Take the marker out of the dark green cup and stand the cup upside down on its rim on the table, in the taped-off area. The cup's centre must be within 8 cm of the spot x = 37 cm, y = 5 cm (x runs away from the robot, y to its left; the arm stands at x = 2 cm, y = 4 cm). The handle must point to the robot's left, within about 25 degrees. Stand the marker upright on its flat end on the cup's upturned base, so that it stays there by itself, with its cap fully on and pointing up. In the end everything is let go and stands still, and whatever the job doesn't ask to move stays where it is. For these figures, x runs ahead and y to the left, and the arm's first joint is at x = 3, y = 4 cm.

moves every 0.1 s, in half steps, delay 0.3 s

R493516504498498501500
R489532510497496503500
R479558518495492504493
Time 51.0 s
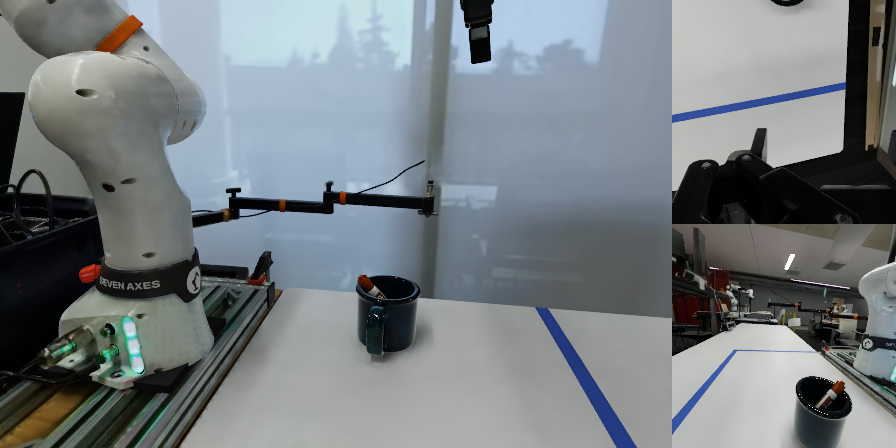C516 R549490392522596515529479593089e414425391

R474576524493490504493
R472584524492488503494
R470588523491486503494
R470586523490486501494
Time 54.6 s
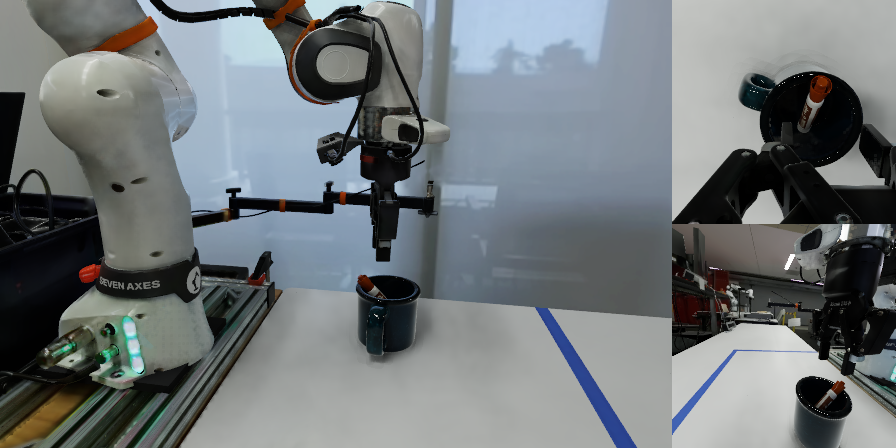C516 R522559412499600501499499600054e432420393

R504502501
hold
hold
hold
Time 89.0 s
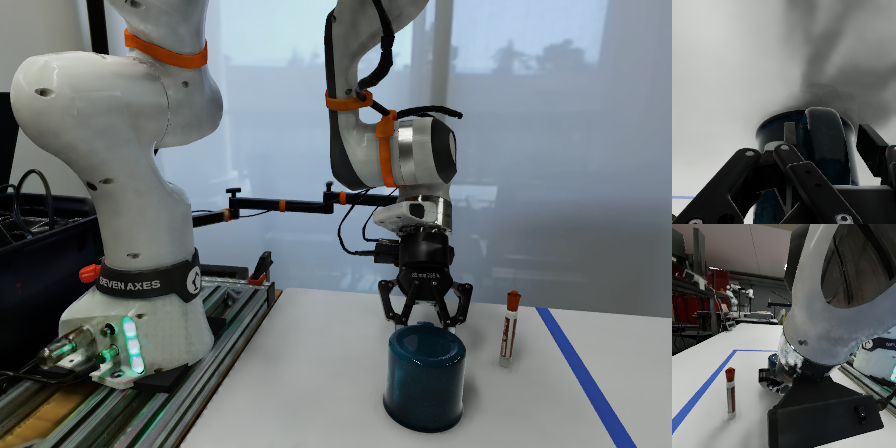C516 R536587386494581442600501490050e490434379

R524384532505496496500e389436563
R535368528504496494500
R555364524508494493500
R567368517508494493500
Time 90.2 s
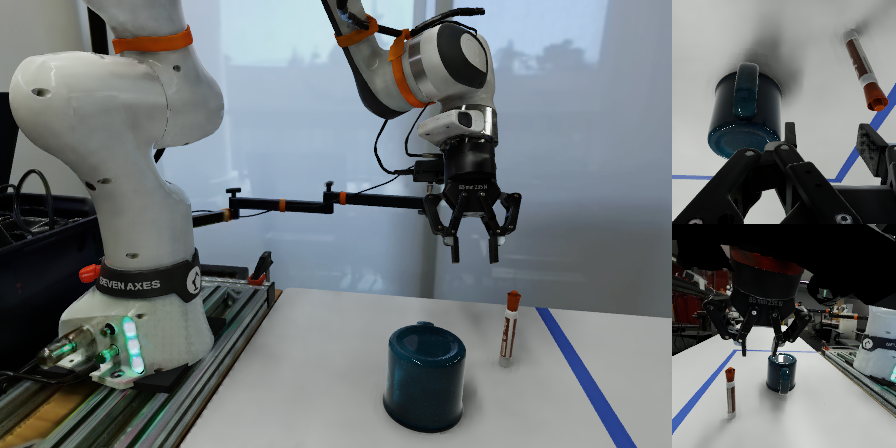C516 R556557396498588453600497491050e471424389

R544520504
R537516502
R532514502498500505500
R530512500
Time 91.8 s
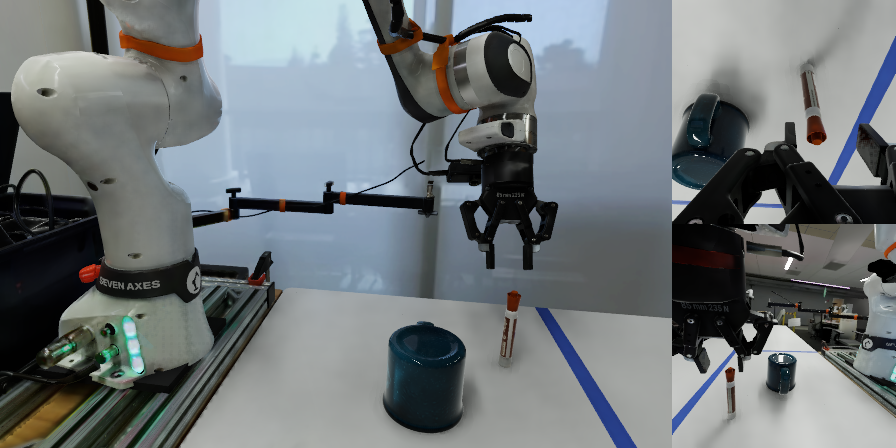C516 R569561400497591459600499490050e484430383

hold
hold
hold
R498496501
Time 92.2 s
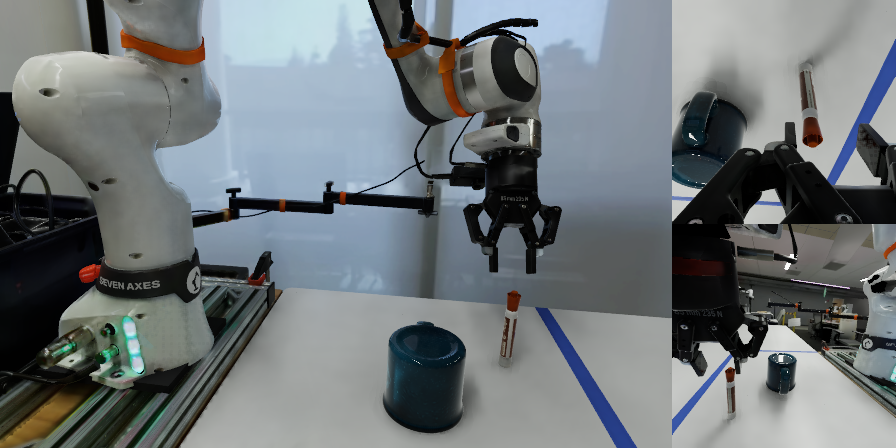C516 R570562400495591458600501491050e486432383

R497496499
R497496499
R497496499
R497496499
R497496499
R496504493
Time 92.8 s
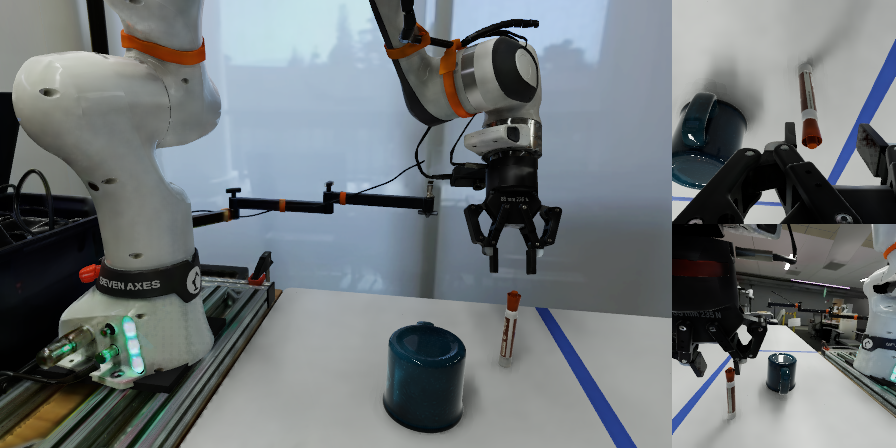C516 R570562400495591458600501490050e487432383

R496514489
R492534475
R488554464
R489572462503500501495
R490584465506498500495
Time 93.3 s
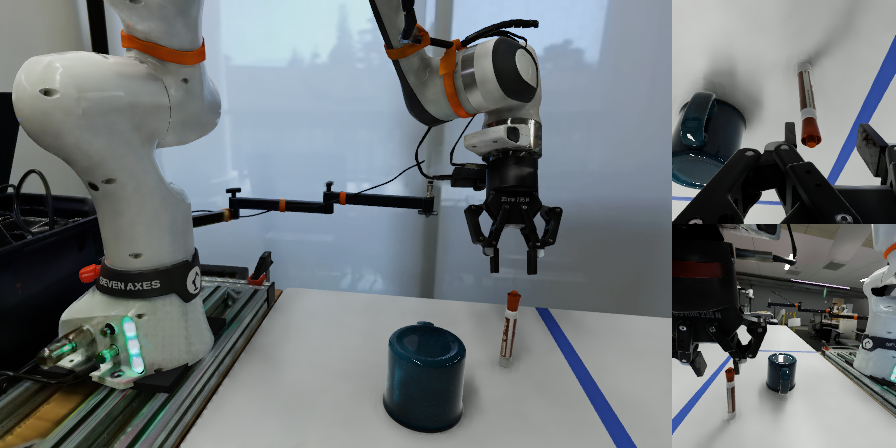C516 R571562399495590457599500490050e487432382

R494582477508498499495
R495576487508498499500
R499566496508500499500
R501556504508500497500
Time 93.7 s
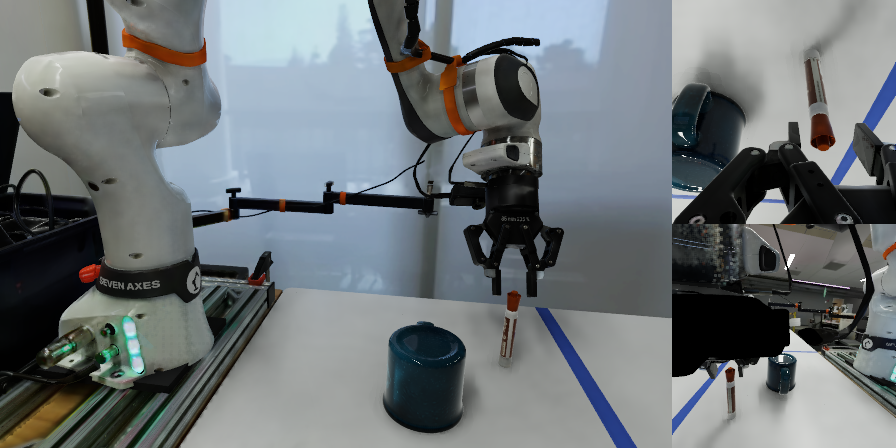C516 R569569392495589455599501490045e489434381

R503546508508500497500
R504538511508500497500
R504530511508498499500
R505524513508498497500
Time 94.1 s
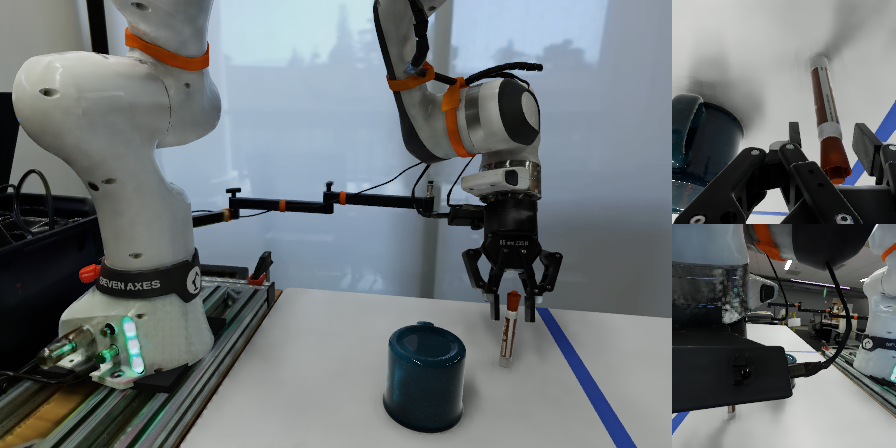C516 R568577389495589455599501490044e493436379

R506520513508498497500e508506506
R506518511506498498500
R504516511506500500460
R504512511506500500460
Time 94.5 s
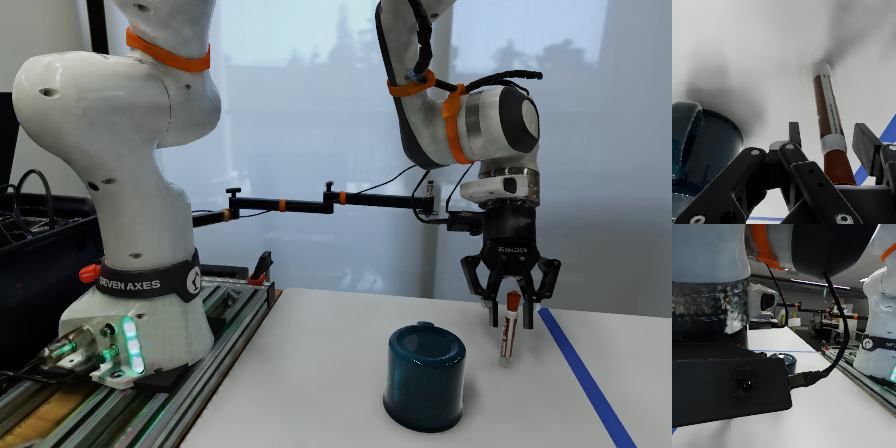C516 R568579389495589455599501490044e494438378

R503512509506500500460
R500510506506500500468
R498508505504500501478
R498506505503500501483
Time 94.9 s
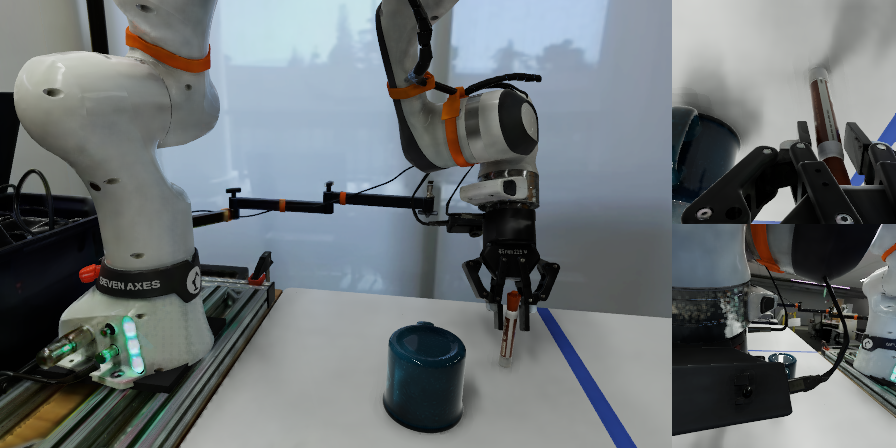C516 R568580390496590456600500491027e494438379

R498506505503500501483
R498506505503500501483
R498506505
R498506505
R498506505
R498506505
R498494505
R498484505
R489454498
R480424490
R458390470
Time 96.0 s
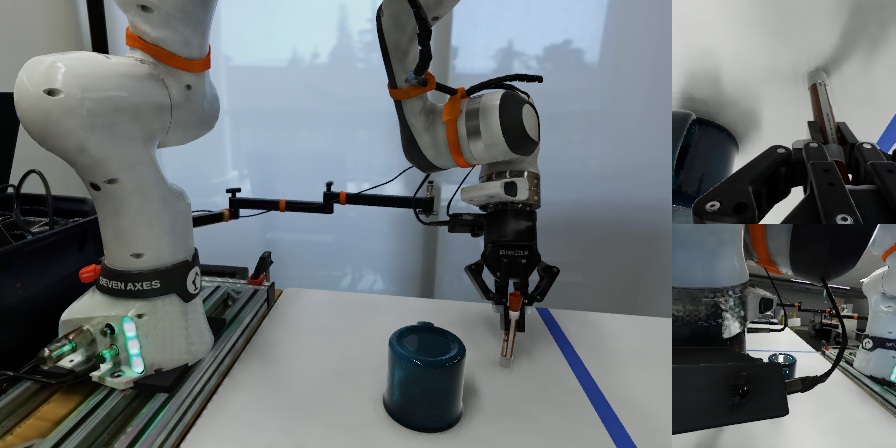C516 R569580390496590457599500490017e494438379

R435364452
R413352437494496500490
R424384446493496498490
R415388442491494499490
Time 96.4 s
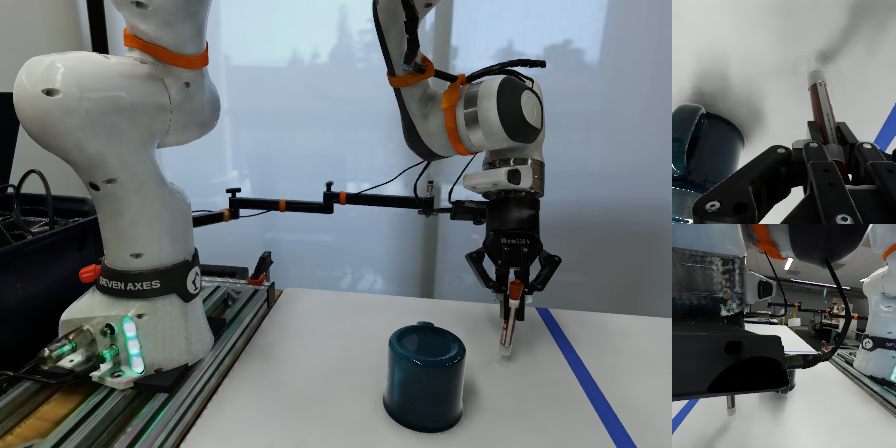C516 R568574391494592461599501488017e489434380

R408414443491494499490
R400428437492496501490
R403440434491496499490
R405460433491496499490
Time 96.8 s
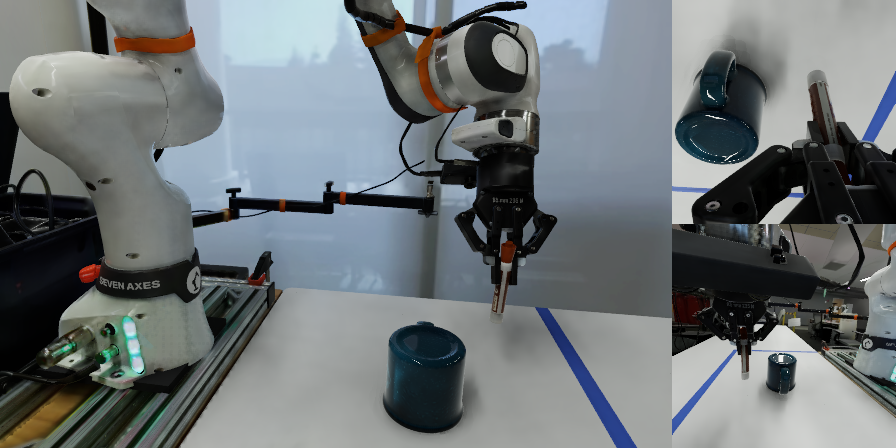C516 R560558385495592461599501488017e472424386

R413476437491496499490
R419488443492496501490
R430494450494496500490
R441494457494496502490
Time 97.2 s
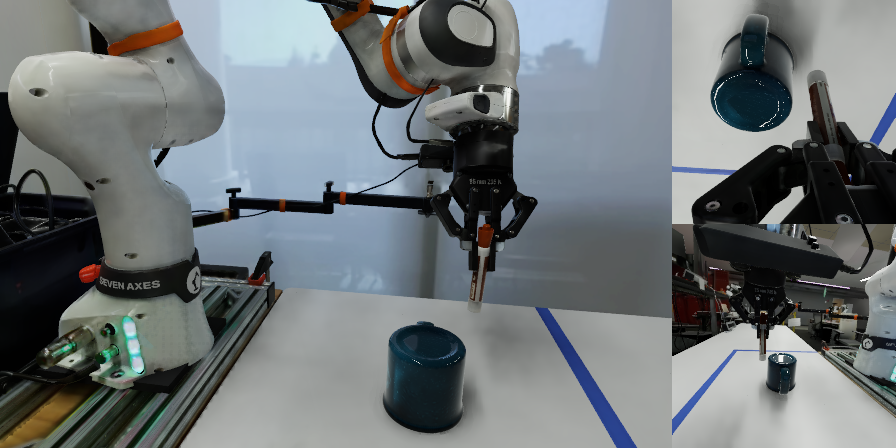C516 R550552378495592461599501489017e457420393

R452494466494498502490
R460494469494498502490
R464496474494498502490
R466498476494496502490
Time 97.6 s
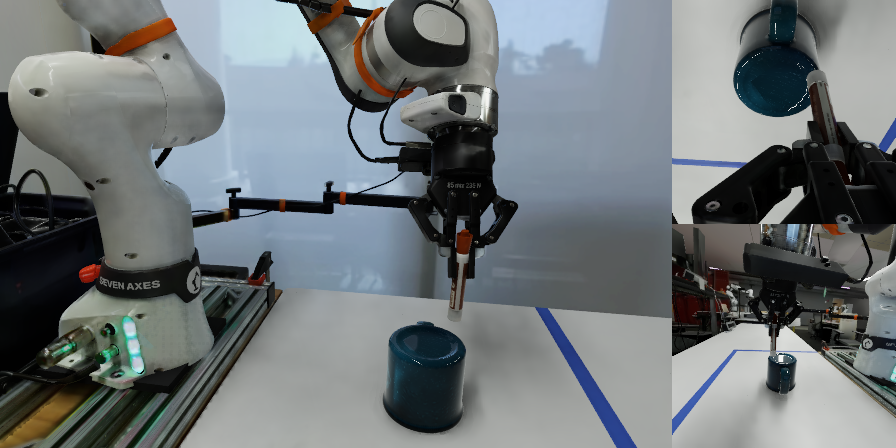C516 R542552373496592460599500489017e449420396

R466498476494496502490
R466498476494496502490
R468498475494498502490
R473494477494498502490
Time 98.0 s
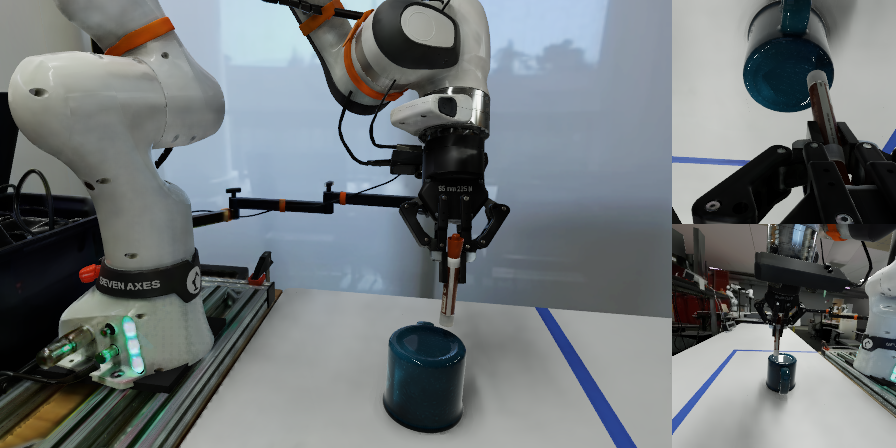C516 R539553371496591460599500489017e447420397

R478492480494498502490
R482492483494496502490
R483492482494496502490
R483492482494496502490
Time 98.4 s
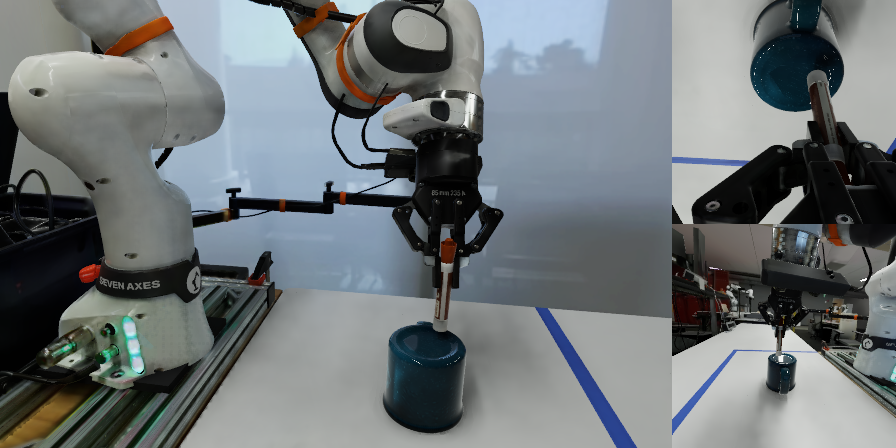C516 R537554370496591460599500489017e446420398

R483492482495498504490
R484492484
R490492489
R492494494
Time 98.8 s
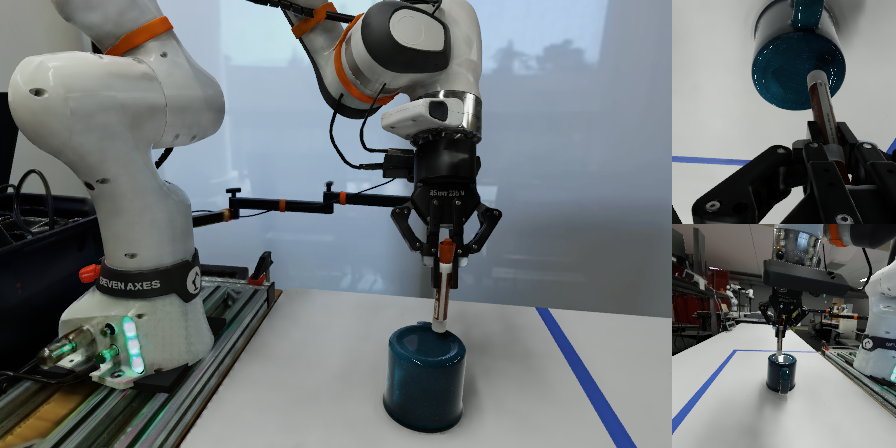C516 R536554370496591460599500490017e445420398

R495498498
hold
hold
hold
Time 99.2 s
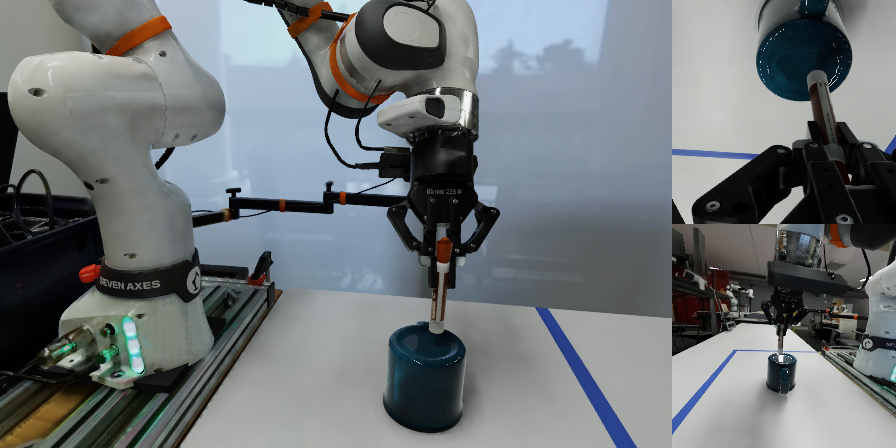C516 R535553368496591458600500490017e443420399

hold
hold
R503500503
R503500503
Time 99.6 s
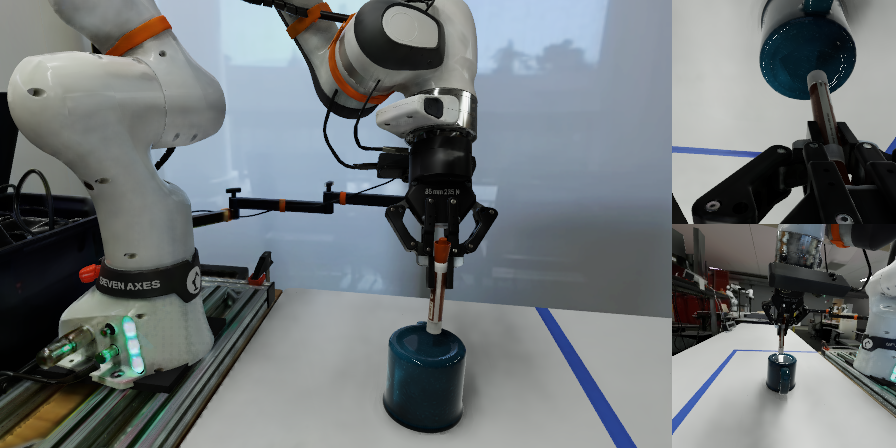C516 R534553368496590458600500491017e443420400

R505498502
R501502502
R494506502
R490516501
R485524501
R485530501
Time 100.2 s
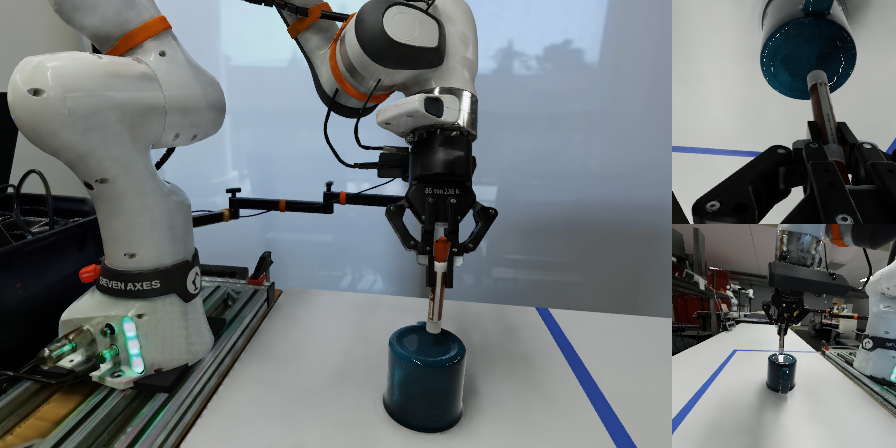C516 R534552368495590458600501490017e443420400

R490532501
R496530501
R503528501
R504524501
R507520502500498494490
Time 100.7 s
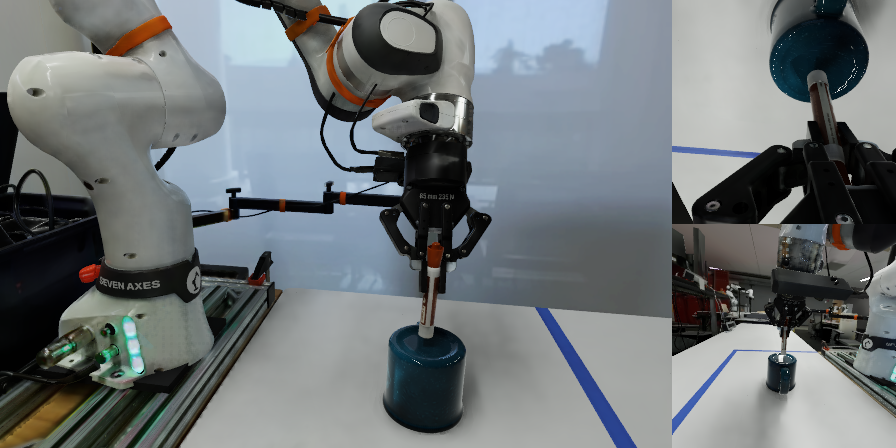C516 R532554368493590458599502490017e443420400

R507518502500498494490
R507516502500498494490
R507516502500498494538
R504514501501498496538
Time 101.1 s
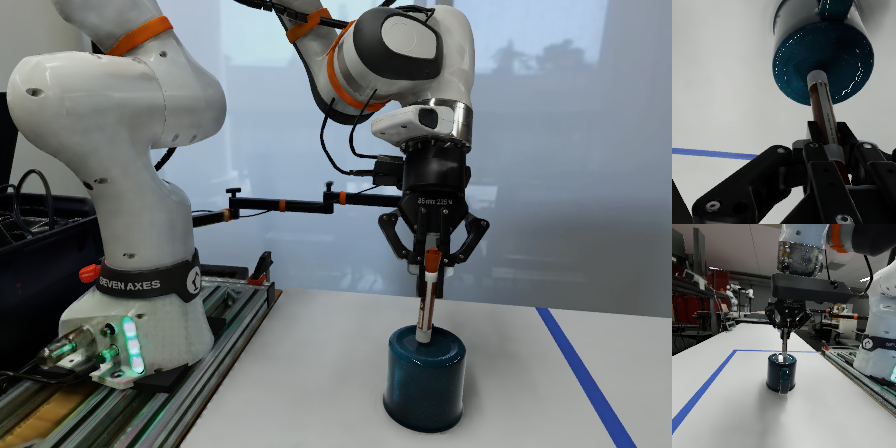C516 R532556368493590458599503489017e445420399

R503510501501498497538
R500506500502500499529
R500500500502500499520
R500498500500500500511
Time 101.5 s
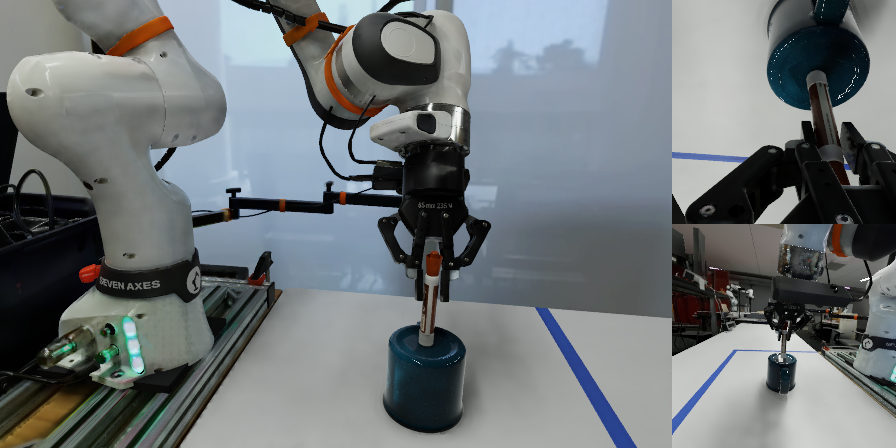C516 R533557368495590457600501490031e445420399

hold
hold
hold
hold
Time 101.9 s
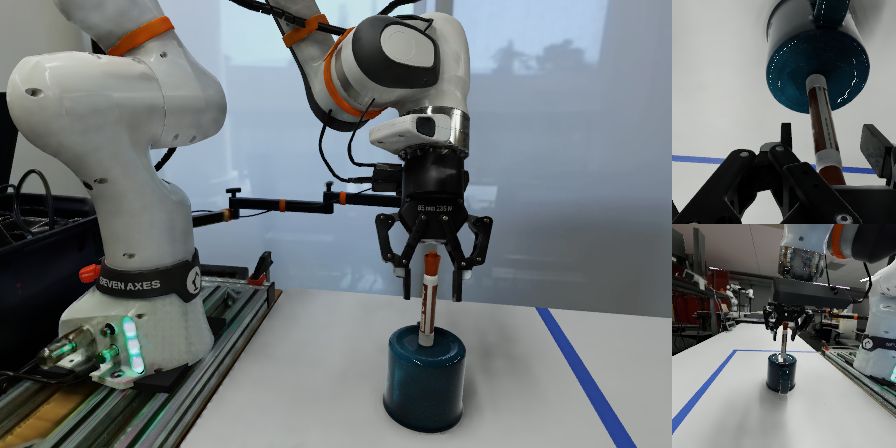C516 R533558368496591458600500490055e446420399

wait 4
R500482506
R500468513
R501434529500500500507
R502402542500500500507
R500378551499498503511
R500366555499498503505
R495384548499498503507
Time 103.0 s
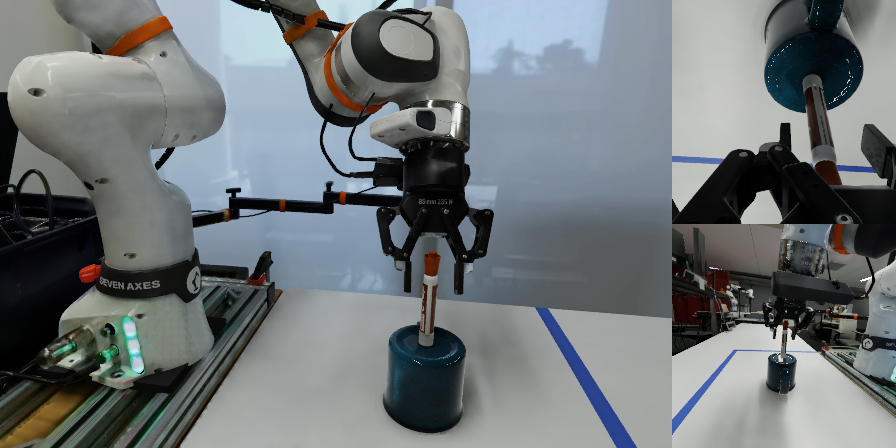C516 R533555370496591458599500490060e443420400

R492408539
R489444525
R488472515504498505500
R488488508504498507500
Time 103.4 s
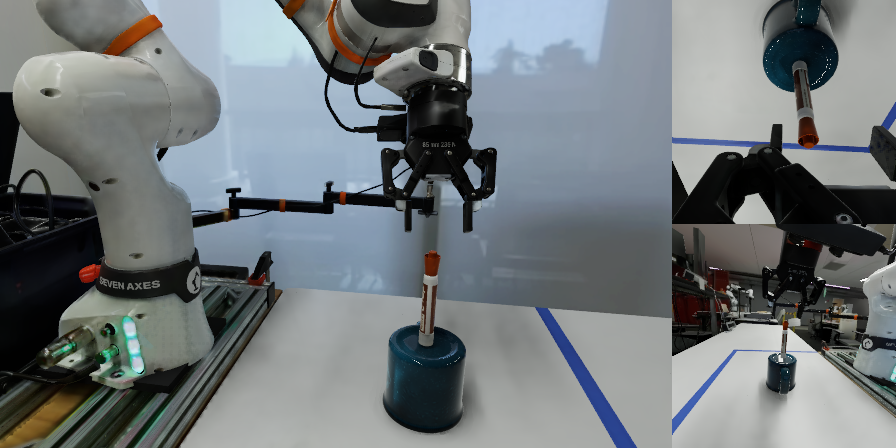C516 R535538377497590456599498490069e431422403

R488496508504500507500
R488496508504500507500
R489496510504500507500
R491494510504498505500
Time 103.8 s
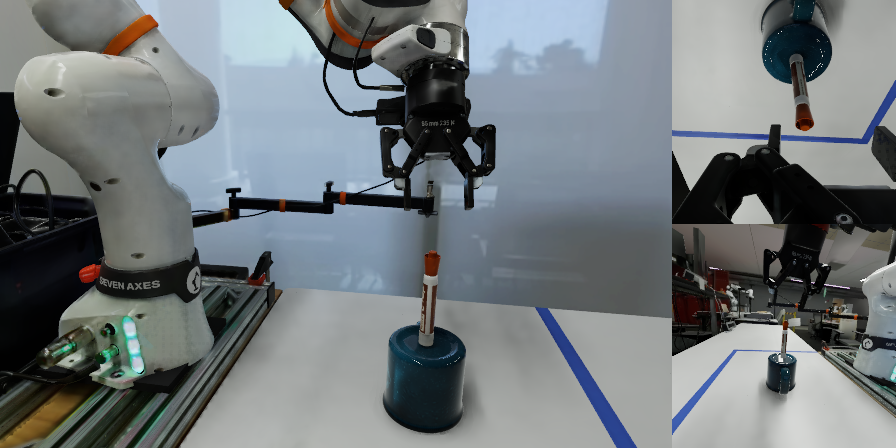C516 R535533378498590456599497490070e427422404

R496494506
R497496503
hold
hold
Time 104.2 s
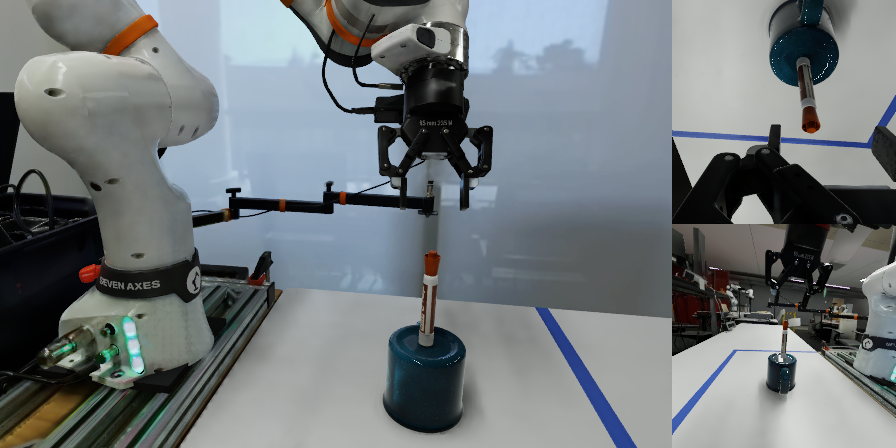C516 R534533379496590457600500490070e427422404

hold
hold
hold
hold
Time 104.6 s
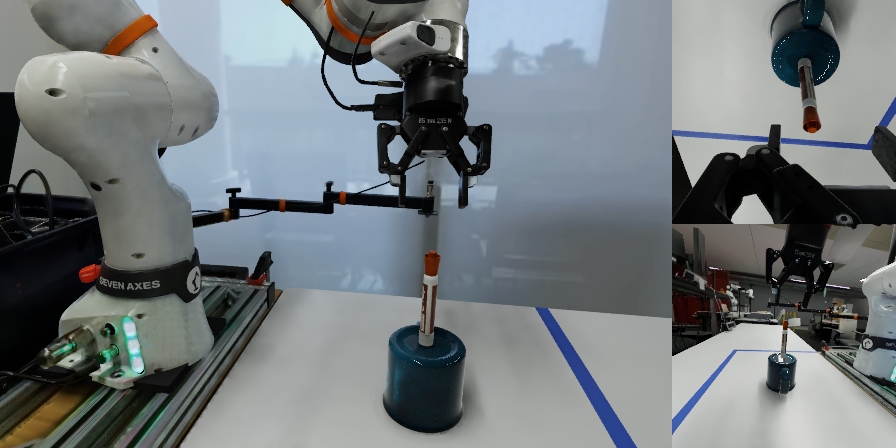C516 R534533379496591458600500491070e426423404

hold
hold
hold
hold
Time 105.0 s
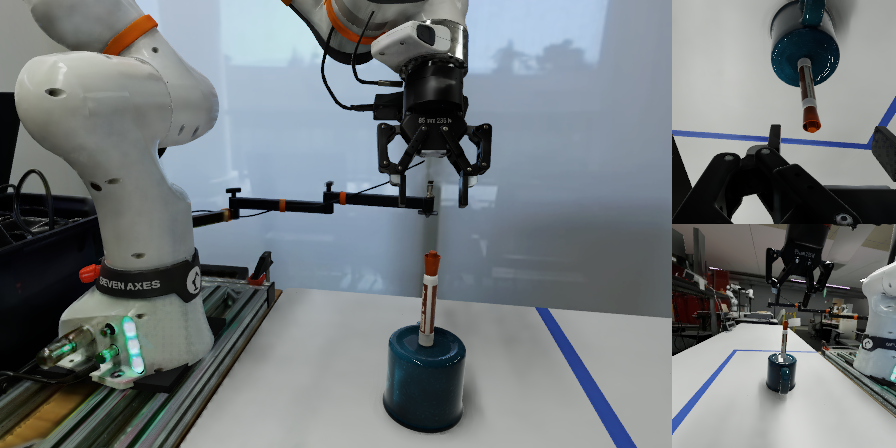C516 R534532379496591458600500491070e426423404

hold
hold
hold
hold
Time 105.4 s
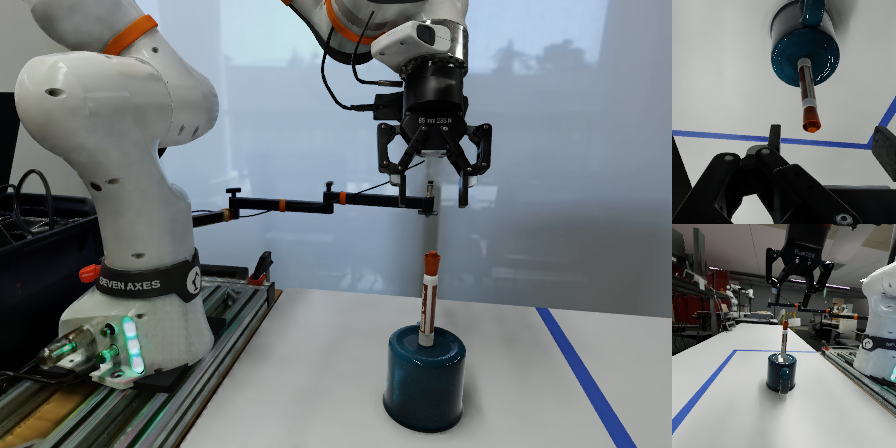C516 R534532379496591458600500491070e426423404

hold
hold
hold
hold
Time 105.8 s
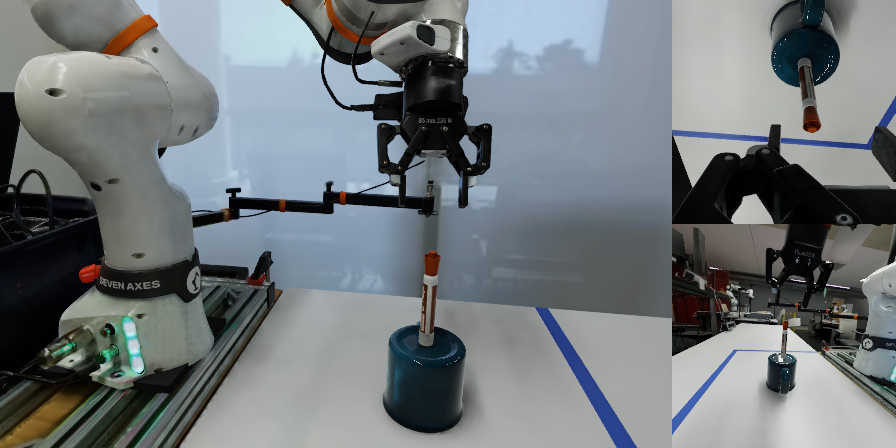C516 R534532379496591458600500491070e426423404

done
